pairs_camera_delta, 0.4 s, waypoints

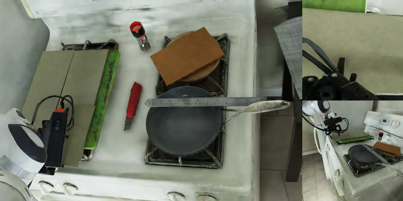R -255 147 1000, 31 28 91, -9 96 -26, 81. Camera 901, -28 -47 -84

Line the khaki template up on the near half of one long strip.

position x=+4 y=-16 z=+8 rotation rx=+0.3 ry=+0.0 rz=+0.3 grip=-1
